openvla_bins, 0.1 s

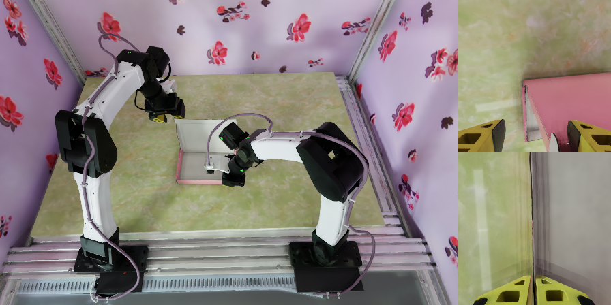R -14 95 919, -40 52 75, 2 -82 58, 1. L -183 -111 891, 24 46 86, 97 -10 -22, 48. Camera 848, -1 -54 -84

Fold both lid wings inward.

128 128 128 128 128 128 0 127 128 128 128 128 128 130
